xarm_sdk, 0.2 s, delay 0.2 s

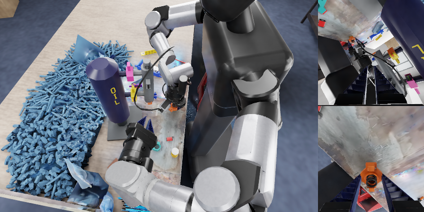R 165 -60 34, 1 0 -100, 71 -71 0, 52. L 308 136 257, -16 -88 -44, 77 -39 51, 19. Camera 278 469 887, -3 -53 -85, -100 5 0
right.set_servo_cartesian([165.4, -60.3, 34.3, 180.0, -0.4, 45.1])
right.set_gripper_position(426)
left.set_servo_cartesian([308.2, 135.9, 256.8, 130.9, 47.5, 22.4])
left.set_gripper_position(156)

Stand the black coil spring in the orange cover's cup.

right.set_servo_cartesian([168.8, -74.2, 33.4, 180.0, -0.4, 52.1])
right.set_gripper_position(87)
left.set_servo_cartesian([308.1, 135.8, 256.9, 130.9, 47.6, 22.4])
left.set_gripper_position(155)
